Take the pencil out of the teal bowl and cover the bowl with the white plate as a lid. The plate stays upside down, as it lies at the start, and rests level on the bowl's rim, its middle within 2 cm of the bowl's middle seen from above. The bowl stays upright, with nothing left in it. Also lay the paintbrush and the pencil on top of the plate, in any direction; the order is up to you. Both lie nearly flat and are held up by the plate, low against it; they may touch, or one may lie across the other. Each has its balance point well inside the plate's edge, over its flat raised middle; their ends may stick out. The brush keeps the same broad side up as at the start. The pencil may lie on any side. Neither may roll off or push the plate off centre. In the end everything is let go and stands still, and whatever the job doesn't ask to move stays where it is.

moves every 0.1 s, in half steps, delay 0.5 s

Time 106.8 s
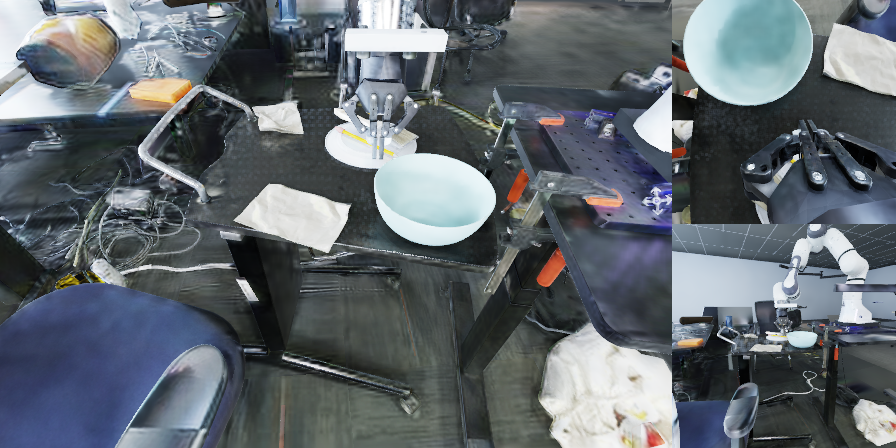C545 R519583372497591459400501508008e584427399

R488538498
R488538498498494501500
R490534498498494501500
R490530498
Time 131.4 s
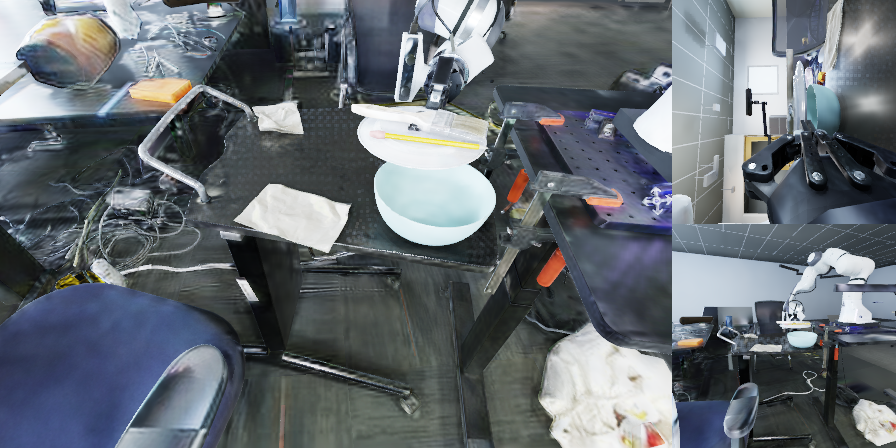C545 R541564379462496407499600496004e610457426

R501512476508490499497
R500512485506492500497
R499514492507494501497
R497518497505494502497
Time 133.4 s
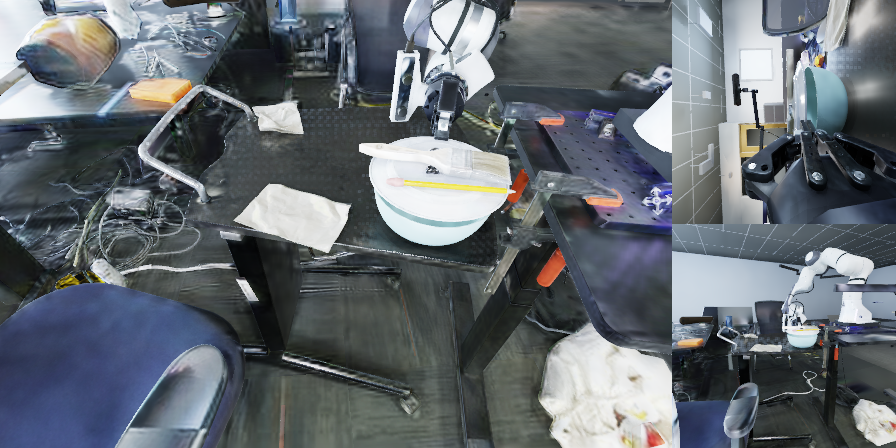C545 R542569363473500404500600500004e604457425

R501496502
R500494500
R500494500498500501540
R500494500498500501540
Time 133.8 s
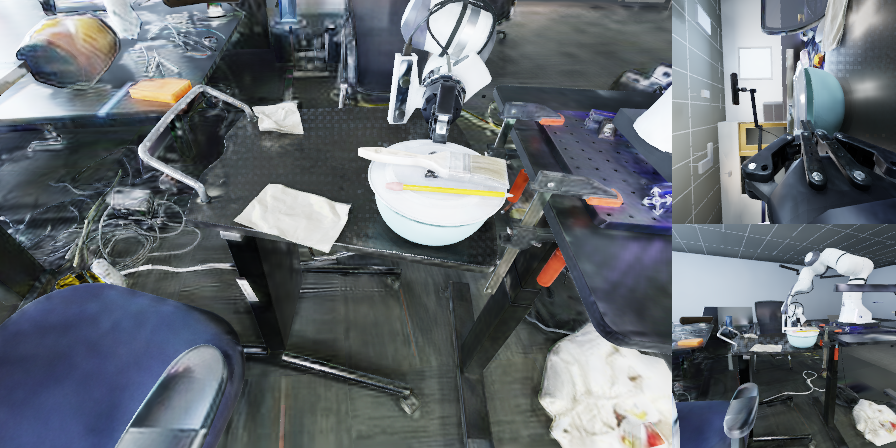C545 R542570363474500404500600500004e603458425

R500496500498500501540
R501496502500500500539
R501496502500500500530
R501498502500500500521
R501498502500500500513
hold
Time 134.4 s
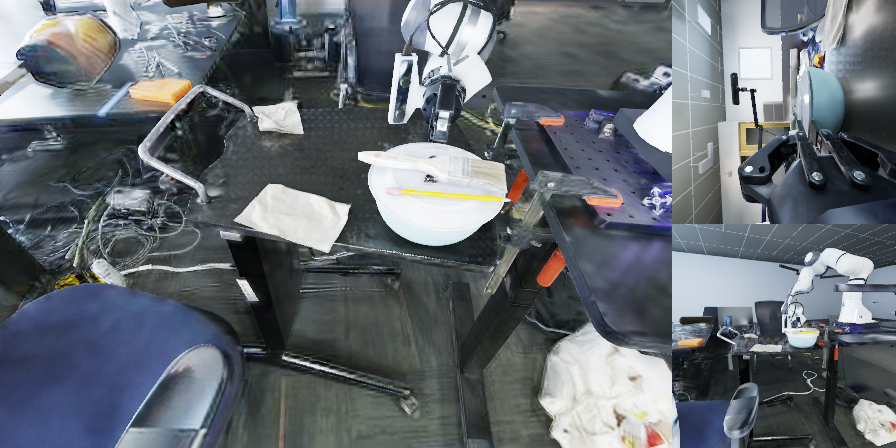C545 R542570363474500404500600500019e603458425

hold
hold
hold
hold
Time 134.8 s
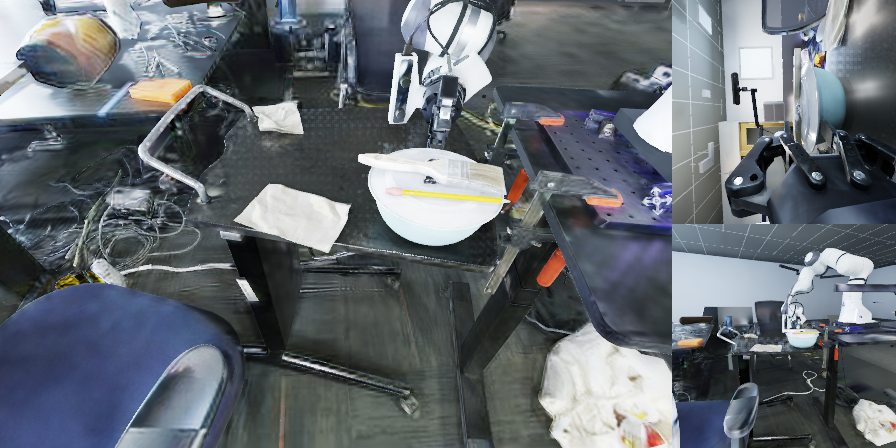C545 R542570363474500404500600500052e603458425

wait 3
R505498528
R515498557
R516498559
R520476570498502496515
R524452574498500496515
R527424580500500496532
R527402586502500495523
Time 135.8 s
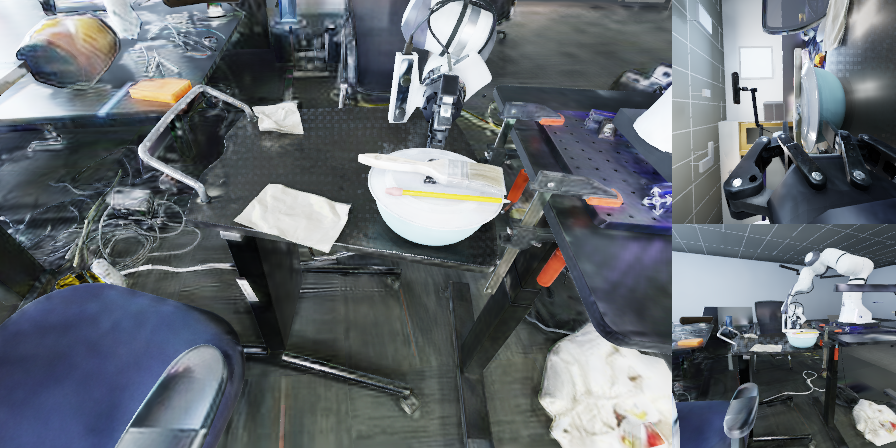C545 R542570365474500403499600500054e604458425

R521424561504498494519
R514454533504498494514
R507482506502498495505
R502498490
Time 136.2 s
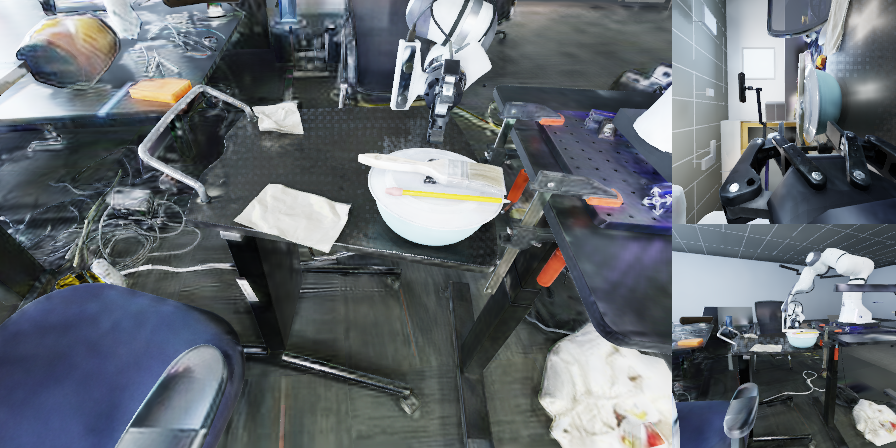C545 R544566375473498404498600499068e607456425

R502504484
R501504487
R499504492
R498506496
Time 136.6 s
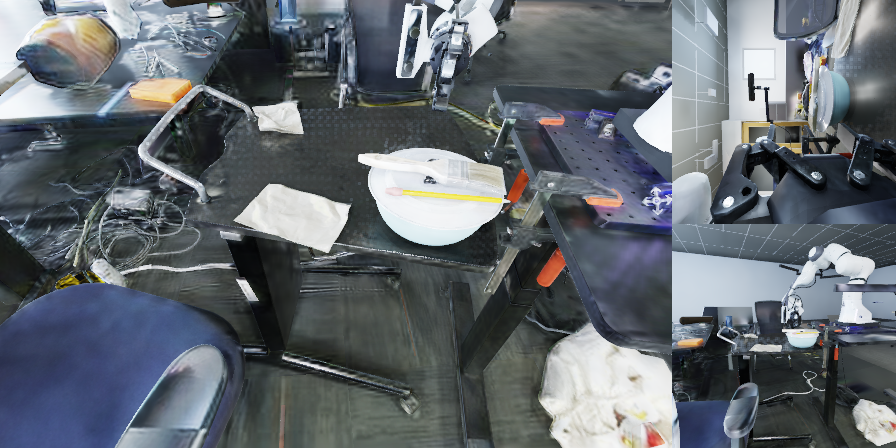C545 R547555386473500404498600500089e611449423

R497506499
R498506501
R499506503
R497504503
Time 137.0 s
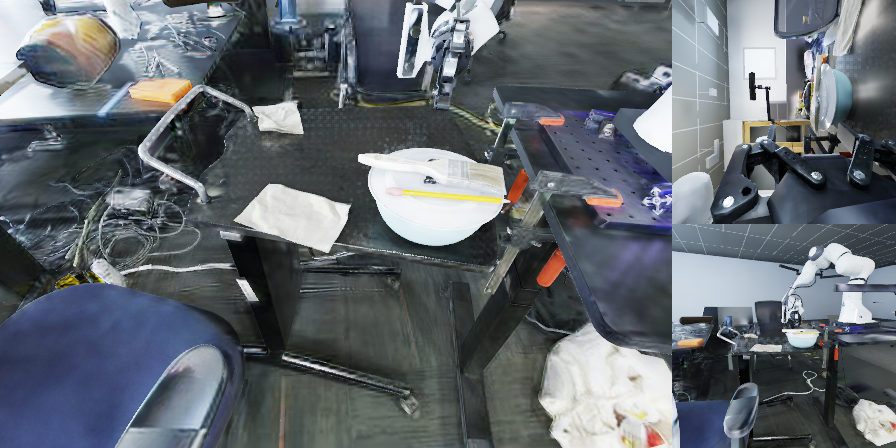C545 R548554384474499404499600499089e611448423

R497502503
hold
hold
R496498502
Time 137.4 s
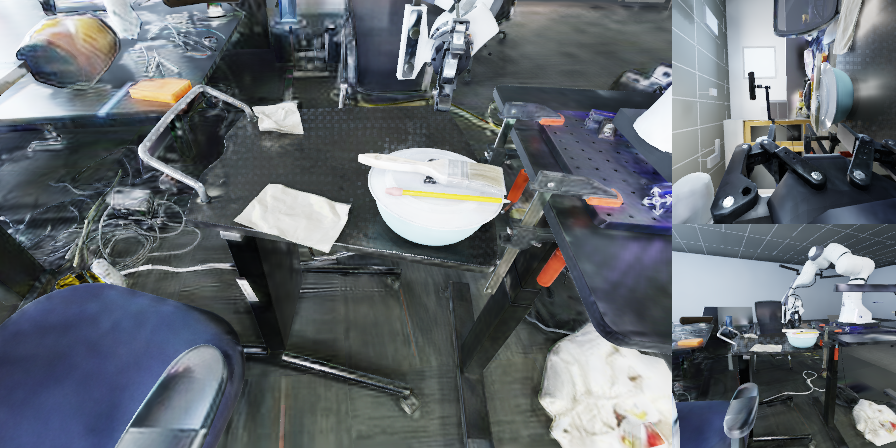C545 R548554384474499403500600499089e610448423

R496498502
hold
hold
hold
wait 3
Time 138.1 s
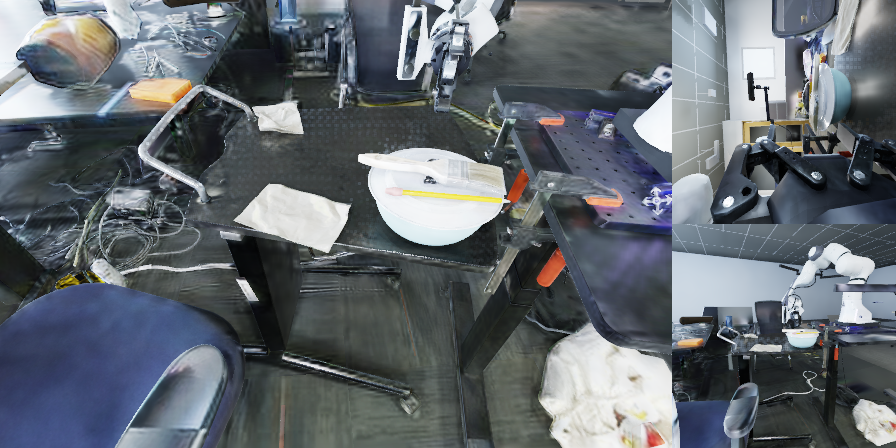C545 R547555384474500404500600499089e610448423

hold
hold
hold
hold
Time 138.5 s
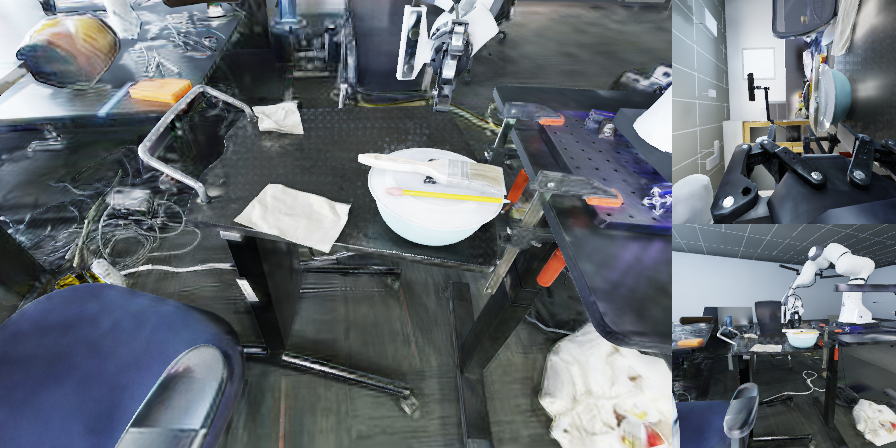C545 R547555384473499404500600499089e610448423

hold
hold
hold
hold
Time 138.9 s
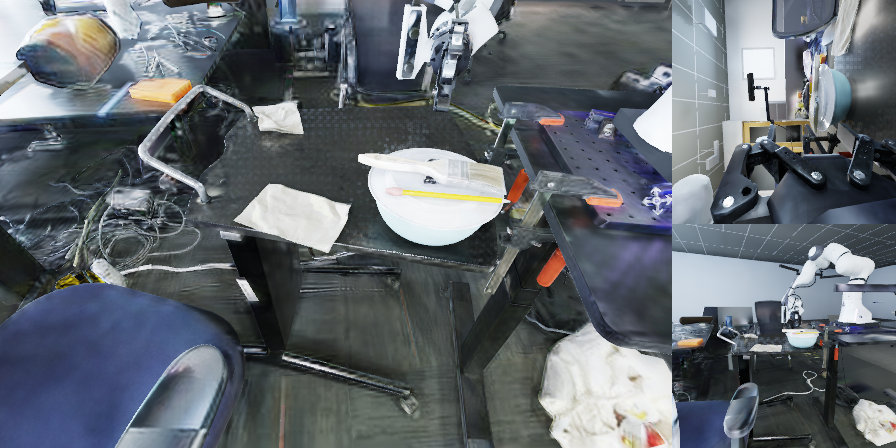C545 R547555384474500404500600500089e610448423

hold
hold
hold
hold
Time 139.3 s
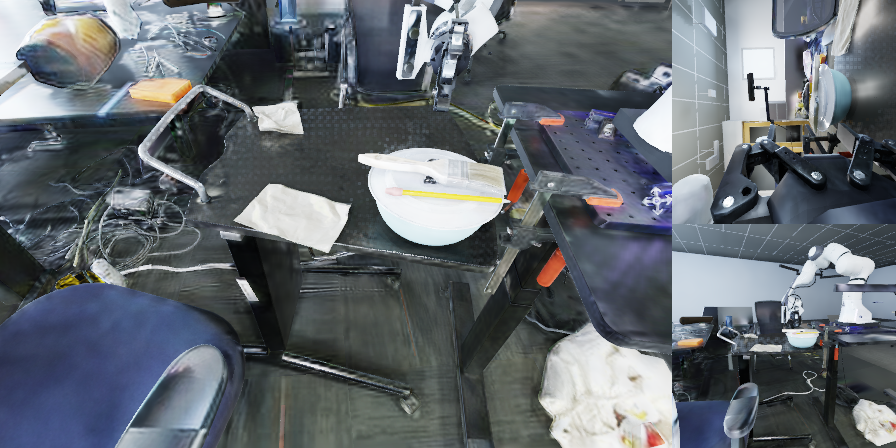C545 R547555384474500404500600500089e610448423

done
